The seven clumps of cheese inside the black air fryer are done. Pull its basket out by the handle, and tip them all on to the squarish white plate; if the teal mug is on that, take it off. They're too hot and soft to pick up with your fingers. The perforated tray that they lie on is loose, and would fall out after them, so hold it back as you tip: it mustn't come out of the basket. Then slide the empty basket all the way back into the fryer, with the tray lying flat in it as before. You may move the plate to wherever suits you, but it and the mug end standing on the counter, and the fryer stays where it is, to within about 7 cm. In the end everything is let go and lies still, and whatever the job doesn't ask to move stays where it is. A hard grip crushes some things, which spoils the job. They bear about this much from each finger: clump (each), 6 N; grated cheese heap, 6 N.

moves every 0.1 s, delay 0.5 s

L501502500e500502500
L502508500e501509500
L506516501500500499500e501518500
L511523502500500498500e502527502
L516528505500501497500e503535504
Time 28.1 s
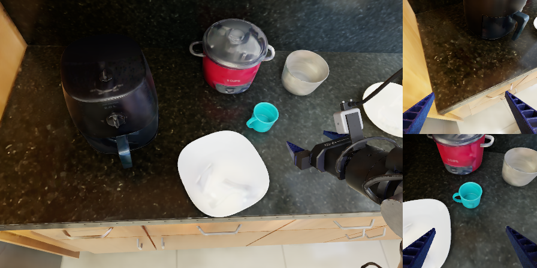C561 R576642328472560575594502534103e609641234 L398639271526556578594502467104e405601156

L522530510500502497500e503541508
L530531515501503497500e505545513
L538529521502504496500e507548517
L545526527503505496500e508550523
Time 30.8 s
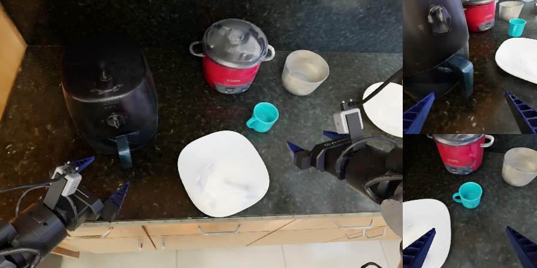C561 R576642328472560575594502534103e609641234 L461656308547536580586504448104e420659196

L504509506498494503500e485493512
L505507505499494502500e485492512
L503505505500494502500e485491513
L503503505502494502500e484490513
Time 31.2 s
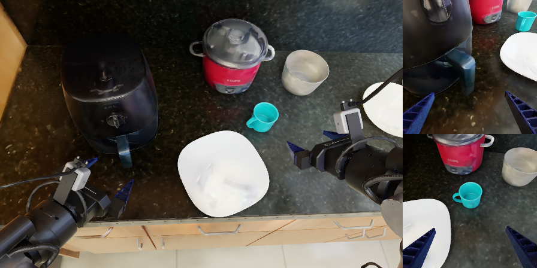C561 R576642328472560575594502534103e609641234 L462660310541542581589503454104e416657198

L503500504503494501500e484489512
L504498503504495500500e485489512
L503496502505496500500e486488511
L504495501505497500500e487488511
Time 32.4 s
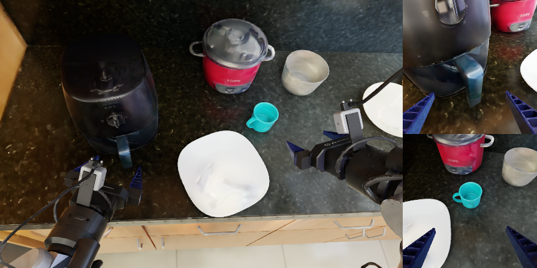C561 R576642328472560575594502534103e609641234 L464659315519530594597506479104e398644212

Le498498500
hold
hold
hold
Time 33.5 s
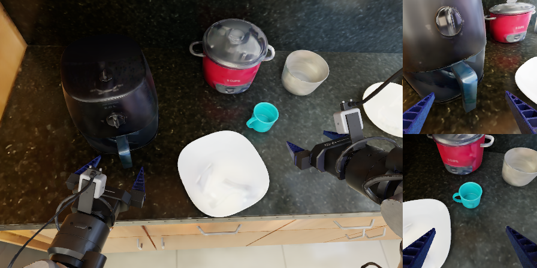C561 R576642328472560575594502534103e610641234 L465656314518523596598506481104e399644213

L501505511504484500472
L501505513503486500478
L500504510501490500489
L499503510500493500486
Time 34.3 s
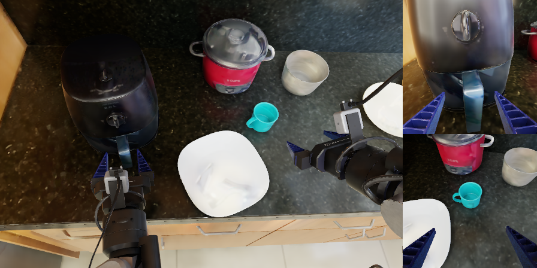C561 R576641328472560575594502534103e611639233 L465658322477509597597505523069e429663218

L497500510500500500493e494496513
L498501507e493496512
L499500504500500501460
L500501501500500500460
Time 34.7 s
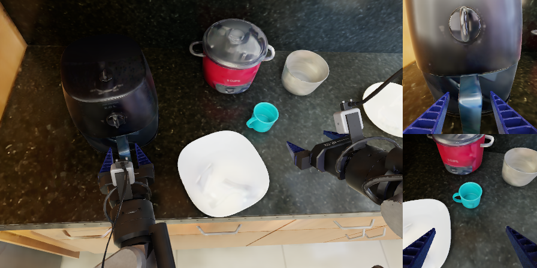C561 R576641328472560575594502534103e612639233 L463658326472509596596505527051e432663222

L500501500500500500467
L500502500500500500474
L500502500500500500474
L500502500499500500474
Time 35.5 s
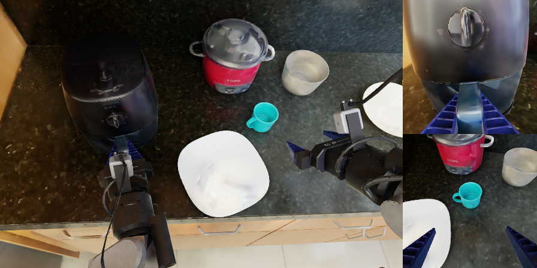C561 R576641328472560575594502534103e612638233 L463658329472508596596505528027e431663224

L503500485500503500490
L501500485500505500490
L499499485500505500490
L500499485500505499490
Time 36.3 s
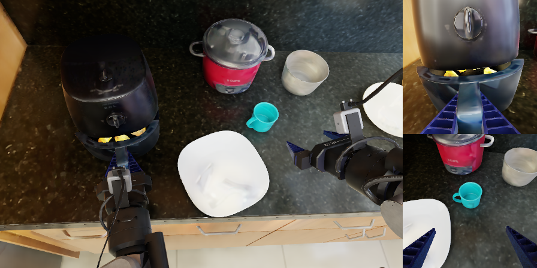C561 R576641328472560575594502534103e612638233 L464658319477509597597506523027e426662218

L494497492500506500490
L493497493501506500490
L491497491501509499490
L489496490501510500490
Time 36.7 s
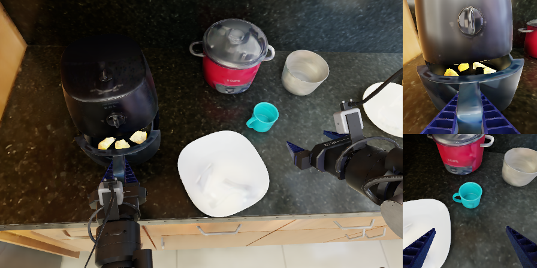C561 R576641328472560575594502534103e612638233 L462659314487509599599506512027e417658213

L493496494501506500490
L494496494501506500490
L493496491501508500490
L491496489501509500490
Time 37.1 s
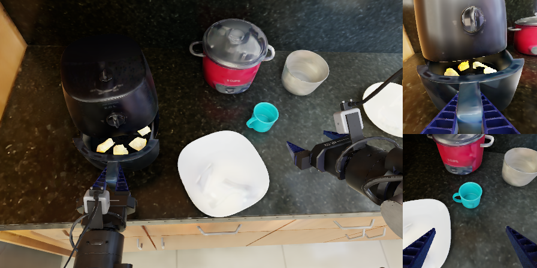C561 R576641328472560575594502534103e612638233 L460659310500509600600505500027e405650209

L494496493501506500490
R496498499500500500491 L496495493501506501490
R492497498500500500491 L496495490501507500490
R489495498500500499495 L496495487501508500490
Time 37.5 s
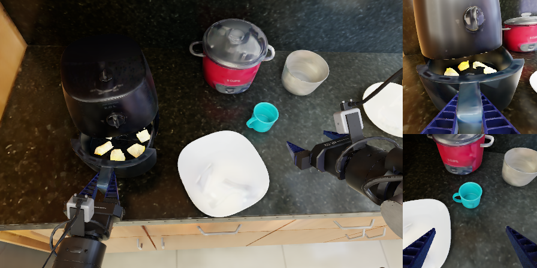C561 R576641328472560575594502534103e612638233 L456659306513509599599505487027e393637205

R490495498 L496495487501508500490
R493496499 L498496493501504501490
R493497499501501500490 L499496494501503501490
R489495498501501500490e504493503 L499495490501504499490
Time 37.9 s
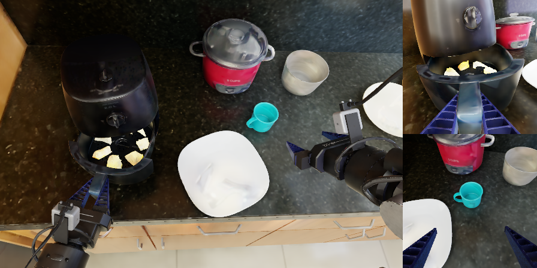C561 R574641328472560575594502534096e612638233 L454659303521510597598505478027e387627202

R486494497500500499495e505490505 L500495488501505500490
R486494497 L500495488501505500490
R486494497 L500495488501505500490
R487494497 L500496489502505500490
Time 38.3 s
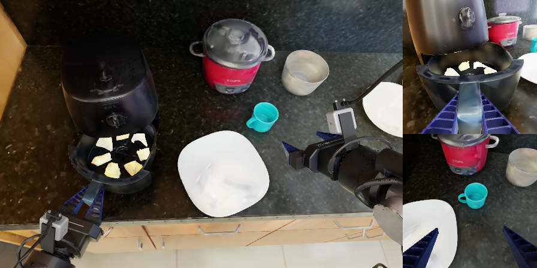C561 R570640327473560575595502532089e613636236 L453659298530510595595505470027e383616200

R491495499e505490504 L500496492502504500490
R491495499501501500490e506488504 L500496491501504500490
R489496497500501499490 L501495488501504500490
R487495497500500499495 L502495487501504500490
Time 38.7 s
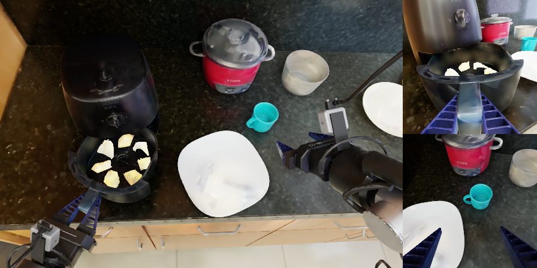C561 R565638325473561575595502532086e614634238 L453658293536510593593505464027e382610200

R487494498 L502494487502505499490
R487494498e504485508 L502493487502505499490
R488494497e506482508 L501495488501504500490
R489495497500500499500 L501494489501504500490
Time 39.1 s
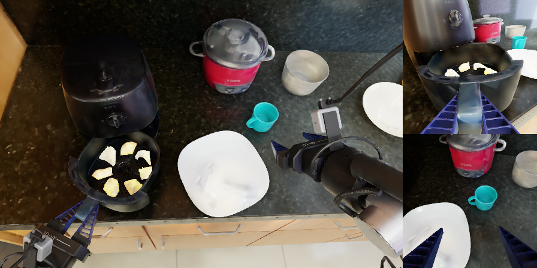C561 R561637324474561575595502531077e615630240 L453659288542510590590505458027e381604201

R488495497500501499490 L504493494502504500490
R487494498501501499490 L508492497502505500490
R486493498501500499495e503481510 L510491498502506499490
R486493497e504477510 L510490499503506499490
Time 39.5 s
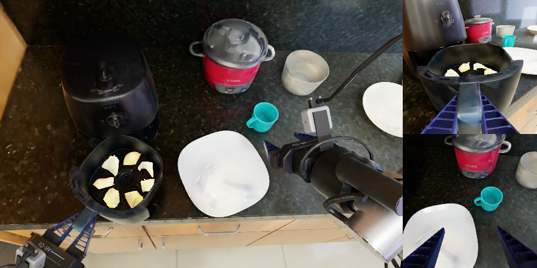C561 R556634323475561575595502531077e615626245 L453658282548511587587505451027e381599202

R487494497 L509490499503506500490
R486495497 L509491499502506500490
R489495498 L508491500502504500490
R489495498500500500490e501480508 L509489504503504500490
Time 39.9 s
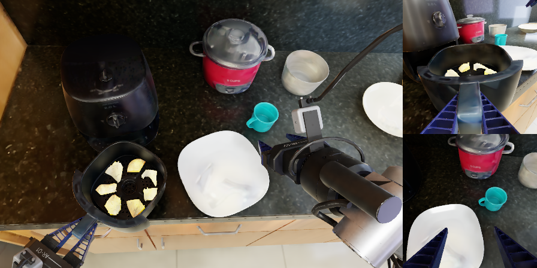C561 R550633322476561575596501529068e614622249 L455657279554511584584505445027e381595203

R488495498500501500490e501475510 L512486508504505500490
R488494498501501499495 L513484510505506501490
R486494497 L514484509504506501490
R485493497e493483514 L514484509504506501490
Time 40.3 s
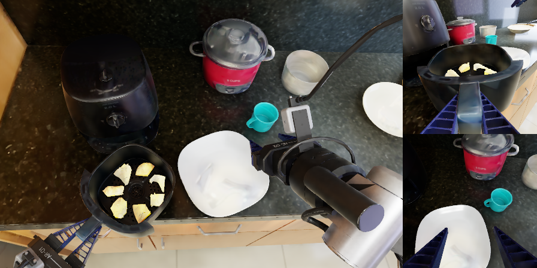C561 R545631320476561575596501529066e614615255 L458656278560512579579506439027e381593205

R486493497e495478512 L513484509504506500490
R491495498 L510486507504504500490
R492497498 L510487507505504501490
R492497498500500499500e496484506 L512487509504505501490
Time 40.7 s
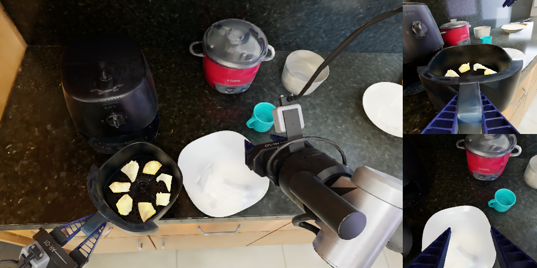C561 R541629319478562576596501527059e613609258 L462654281565512575575510434027e381591207

R492496499e497479505 L513485511505505501490
R494496500 L512485510506505501490
R493497499 L512485510505505501490
R492496499 L512485511505505501490
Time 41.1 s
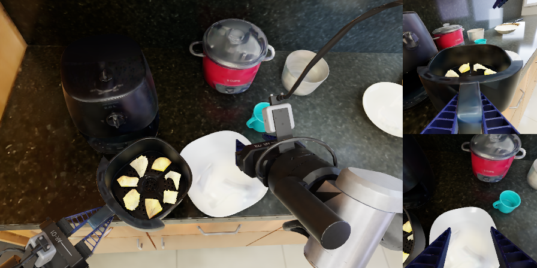C561 R536628318478562576596501527059e610603263 L466651284570511571569514429027e381591209

R495497499e498483502 L509487508505503500490
R498499500e503480497 L509488508505503501490
R501499501 L511489509505505502490
L512486511507505501490
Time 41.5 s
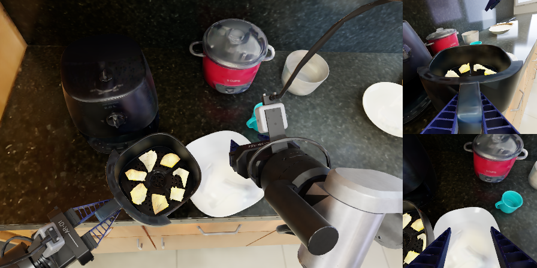C561 R533626317479562576596500527059e609598264 L470648287574511566564519425027e381592211

L512486511507504501490
Re501489499 L512487511507505502490
Re501487498 L511488509506504501490
L510489509506504501490
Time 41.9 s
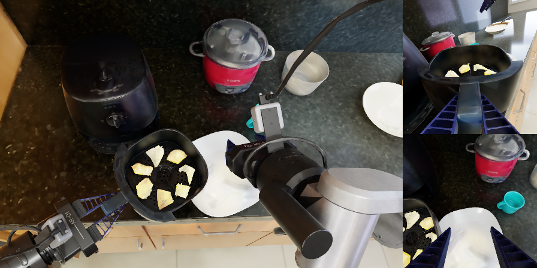C561 R532626317478562576596500528059e609595265 L472647290577511563559523423027e381593212

L511489509506504502490
L512488511507504502490
L513488511508505502490
Re501490498 L512489511508505502490
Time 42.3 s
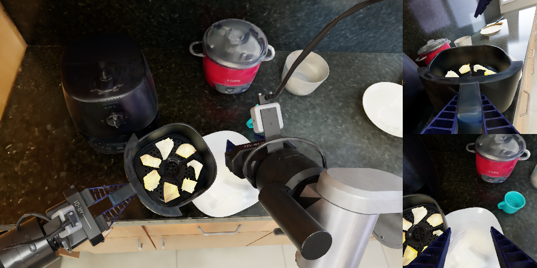C561 R532626317478561576596500528059e609593264 L476644294580510559553532421027e381597214

Re500490498 L512490510507504502490
L513490510508504502490
L513489510508505502490
L512490510508505502490
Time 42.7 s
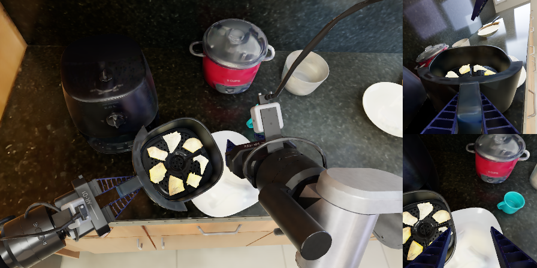C561 R532626317478561576596500528059e609592264 L480643298583510555548539421027e381600217

L510491508507504501490
L511491508507504501490
L512491509508504502490
Re500493499 L513490510509504502490
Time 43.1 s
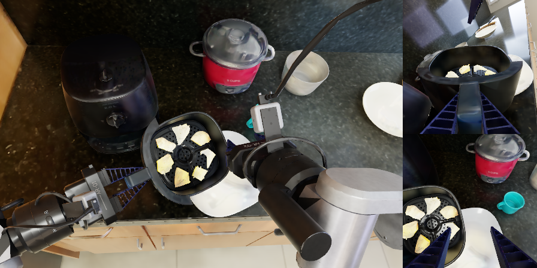C561 R532626317478561576596500528059e610590263 L484641303586510551540550423027e382604223

Re500493499 L513491509509505502490
L509492506506503501490
L510491506507503500490
L512492508509504501490
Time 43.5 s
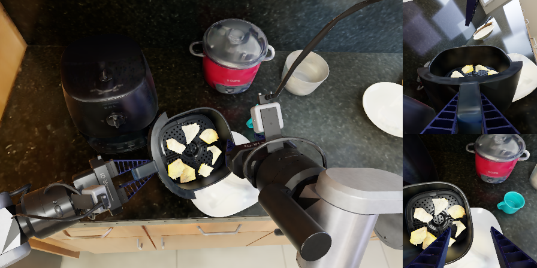C561 R532626317478561576596500528059e610590263 L487640306587509548535557426027e383605227

L513491509510505502490
L512492508509504502490
L512492508509504502490
L512493508510504502490
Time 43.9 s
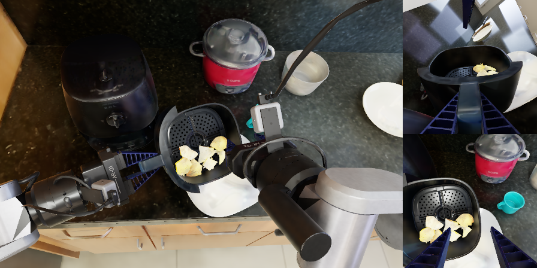C561 R532626317478561576596500528059e610589263 L490640310589509545530565430027e385607233

L512492508509504501490
L511493506508504501490
L509493504507503500490
L508493504506503500490
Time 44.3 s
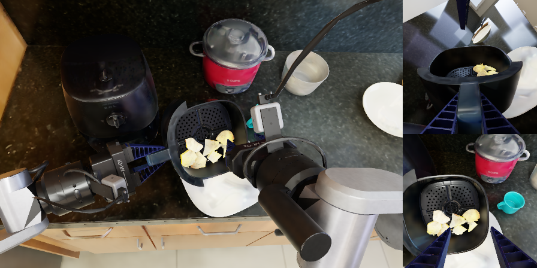C561 R532626317478561576596500528059e610589263 L494640313590508542523574436027e388608238

L508494504506503500490
L508493504507502500490
L508494503506502500490
Re499495500 L507494503505502500490
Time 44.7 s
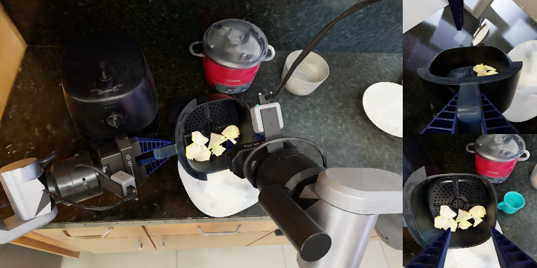C561 R532626317478561576596500528059e610588263 L497640317592507539518581444027e390610242

Re499494500 L507493503506502500490
L507493501505502500490
L507493501504502500490
L505493500504502499490
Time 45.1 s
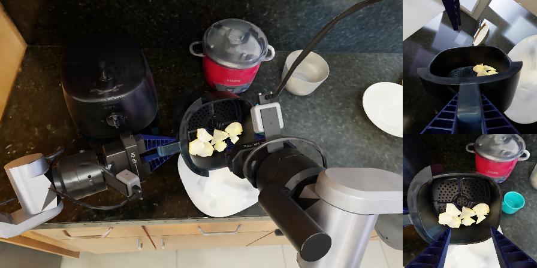C561 R532626317478561576596500528059e610588263 L499640319592506538515585449027e392612244

L505493500503502499490
L505494501503502500490
L506493501504502500490
L506493501504502499490
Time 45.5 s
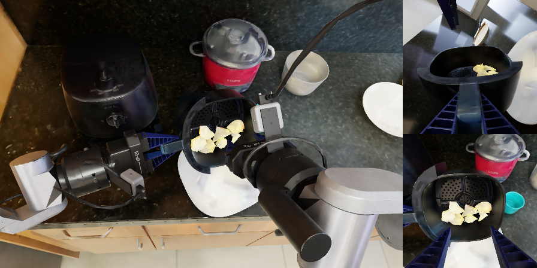C561 R532626317478561576596500528059e610587262 L500641320593506537513587453027e393613246

L506493501504502499490
L506493501504502499490
L506493500504502499490
L506493500504502500490
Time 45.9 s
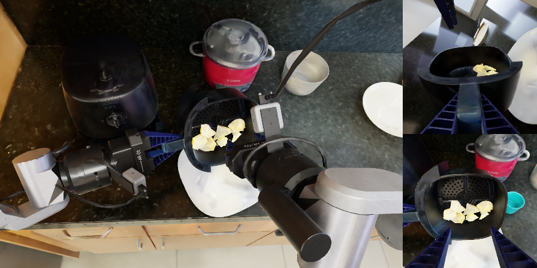C561 R532626317478561576596500528059e610587262 L501641321593506537511589456027e394613247

L506493501504502500490
L506493501504502499490
L505493500503501499490
L504493499
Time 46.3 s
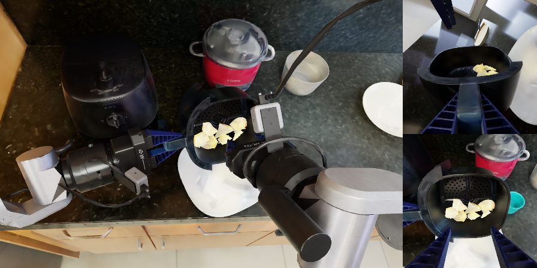C561 R532626317478561576596500528059e610587262 L502641322593505536511591459027e395614248

L503493499
L504492499
L504492499
L502494499
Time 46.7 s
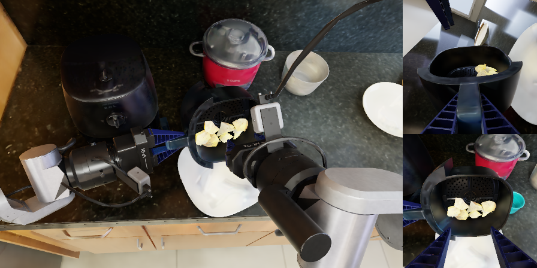C561 R532626317478561576596500528059e610587262 L503641323593505535509592462027e396615249

L502495499
L501497499
hold
hold
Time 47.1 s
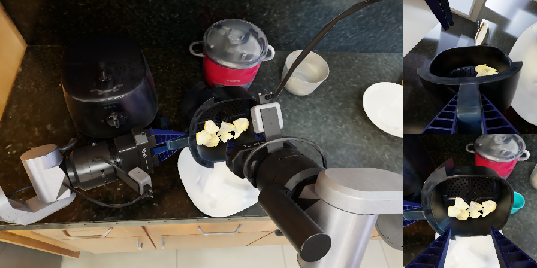C561 R532626317478561576596500528059e610587262 L503641323593505535509592463027e396615249

hold
R499504504501502502495 L500501500502501500490
R498508508502503503495 L500501499503501501490
R498512508502502503500 L501503499503500501490
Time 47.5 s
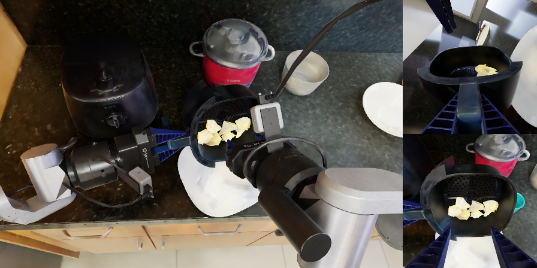C561 R532626317478561576596500528059e610588262 L504640323594504535510592463027e396615249

R498512509502501504500 L501504498503500501490
R498512509502501504500 L501504498502500501490
R499512509502502503500 L500504498503500501490
R498512509501502503500 L501503497503500501490
R498510507501502503500 L501503497502501500490
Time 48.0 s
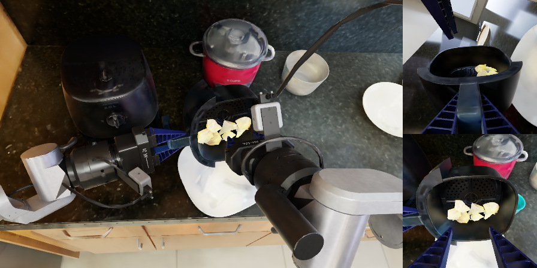C561 R532628321479558579597503524055e610590263 L504640322594503534509594466027e396615249

R499509508502502503500 L501503498503501500490
R498510509502501504500 L500504499503500501490
R498511510501502504500 L500504498503500501490e500499501
R499511511501502504500 L501504498503500501490e500499501
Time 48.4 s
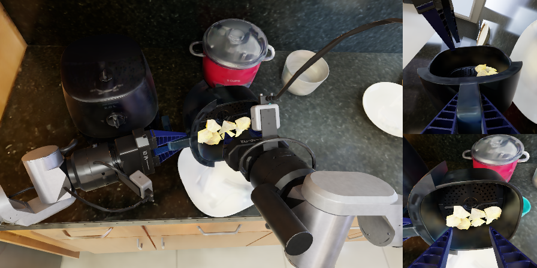C561 R531632325478554581597508522055e611595262 L504641322594503534508595470027e396617249

R498510511502501504500 L501505497503501501490
R499511511502502504500 L501504497503501501490
R498511510502502504500 L500505497503501501490
R499507506 L500504498
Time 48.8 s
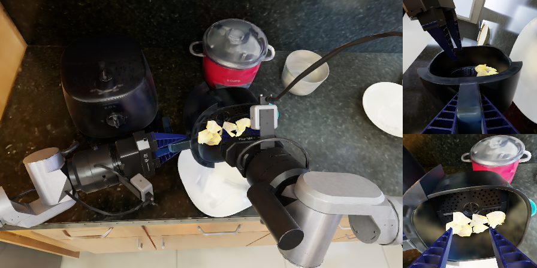C561 R531635329477551583597512519055e611599262 L504641321594502535507596474027e396617248

R498507506501500501500 L500504499502500500490
R497507509503500501500 L500504499503500501490
R497511510503500501500e497519499 L500505499504500501490
R497511510503500501500e496519499 L500505499504500501490
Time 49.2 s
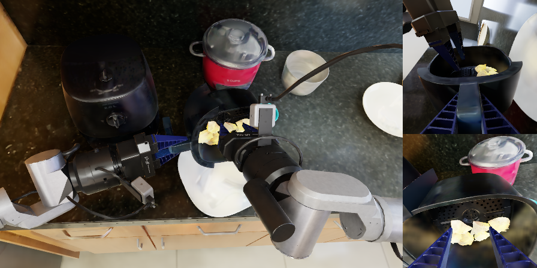C561 R530639334476546586597517518055e610604262 L505643320594503534505598479027e396618248

R497509510503500501500 L500505499503500501490
R497510509506500502500 L500509499508500502490
R498512508509500503500 L501513498512500503490
R499513502505500502500 L500511498507500502490e503505501
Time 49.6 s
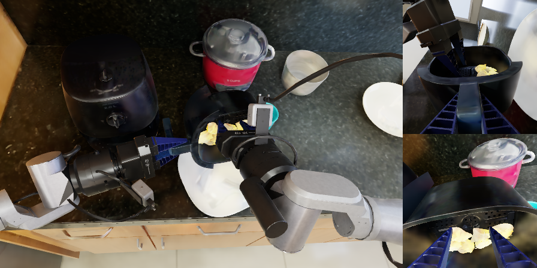C561 R529641337476542587597518518055e610608262 L505644320594502534504598483027e397619248

R501507497507501502500 L500507498508500502490e502502501
R500500496512500503500 L501507496513501503490
R501502490510499503500 L503507491513501503490
R502498487510500503500 L504502488512501503490
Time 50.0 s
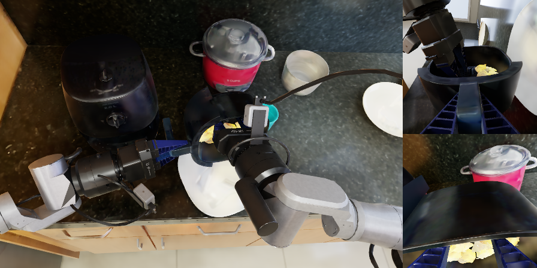C561 R528644342474532591596519520055e609615261 L505647320594502534501600494027e397622247

R502497490507500502500 L504499491508501502490
R502499489506500502500 L504501490509501502490
R503495488510500503500 L503501489512500503490
R501500490507500502500 L503502490508500502490e499501498
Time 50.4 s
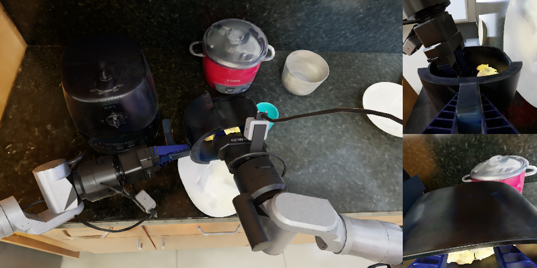C561 R529644340474515595595520523054e610623255 L505649319594500535495599512027e398625246

R502501490507500502500 L503503490508501501490e500500499
R503497488510500503500 L504504488511501503490
R503503490506500502500 L503504490508501502490
R502502491507500502500e499514483 L503503491508501502490
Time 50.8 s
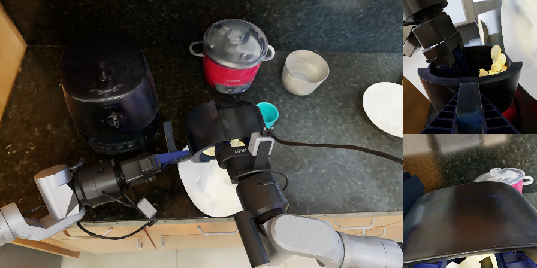C561 R530642335473503596595520526054e611628249 L506649315594499535491596527027e398627244

R503499488510500503500e497517480 L504503489512500503490
R504502491506501502500 L504504490508500502490
R504502491507501502500 L503504491508501501490e501501500
R504499488511500503500 L503505490512501503490e501501500
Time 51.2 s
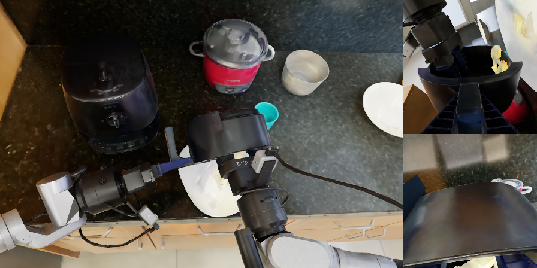C561 R530641331473490596594520529054e612633243 L507650312594498534488591539027e397629242

R504505490506500501500 L503507490508501503490
R503504493504501501500 L502505492505501501490
R502500493506501502500 L503504493506501501490
R501502497502500501500 L502503496
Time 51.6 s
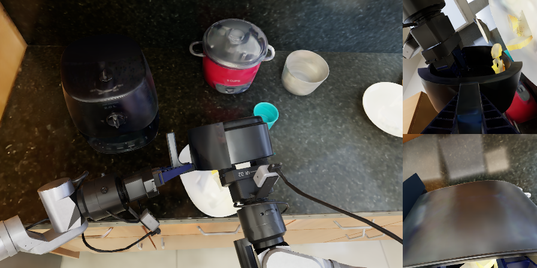C561 R531640328474477594593520531054e611637238 L508650310594496534485585551027e398631241

R500502501 L501502498499500500490
R498497507495500498500 L500498502493500498490
R497495511492501497500 L499494504489500497490e497488508
R496491512491500498500 L499493506489501497490e498485510
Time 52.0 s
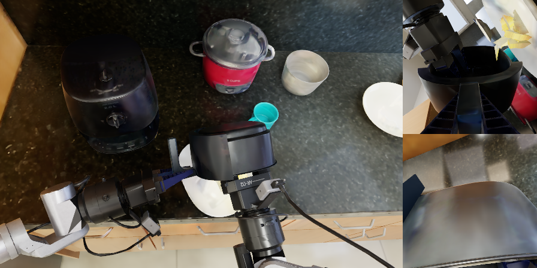C561 R533641324474468591593519533054e610639235 L508652307594496533482578560027e398631240

R496493513490500498500 L499495505488501497490
R496492512491500498500 L498496506488501497490
R496494512491500498500 L499497507488501497490
R496495513490499498500 L499496508488500497490
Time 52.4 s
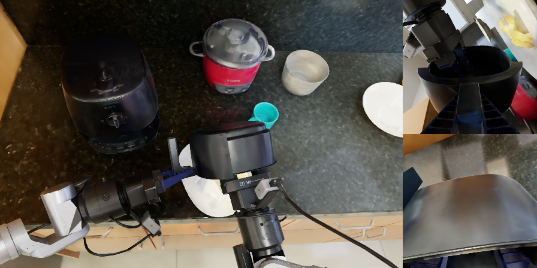C561 R532642326474476594593519530054e611638236 L508651309594496534484583553027e398630241

R496494513491499498500 L498497507489500497490
R497495513492500497500 L498498507489501497490
R496498513490500497500 L498498508487501497490
R497497512491500498500 L498498508489500498490
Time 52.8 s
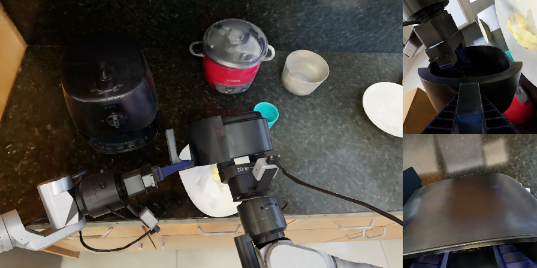C561 R531642332474494596594520527054e611634242 L507648312594498534489592537027e397625245

R497497512491500497500 L498499508488500497490
R497502513488500496500 L497501509485501496490
R498498510492500497500 L497501506490501498490
R500492506493501497500 L499495503490500498490
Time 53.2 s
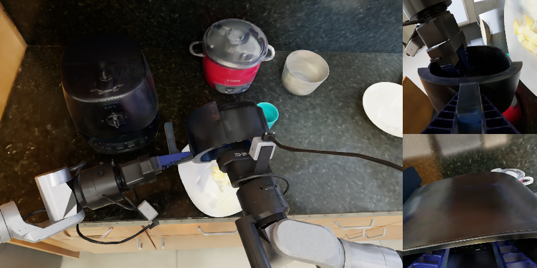C561 R529643337473511596595521524054e611627250 L506646316594499534494598519027e397621247

R500493504489501497500e494484515 L500490500486500496490
R499489505492500498500e495487511 L500490500490500497490
R501489498495500499500 L501495499494501499490
R503491491496500499500 L500499499495501499490
